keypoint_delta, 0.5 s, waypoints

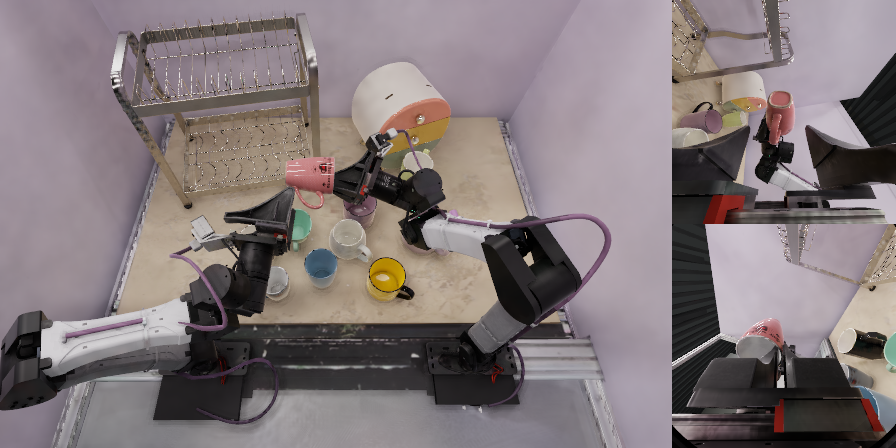R -18 554 409, -93 -25 28, -18 95 24, 6. L -88 532 337, 10 -14 99, 9 -98 -15, 89. Camera 858, 0 87 49, 100 -1 0

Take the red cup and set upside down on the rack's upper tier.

R498502502499510502501498498 L500500502501496499499504501
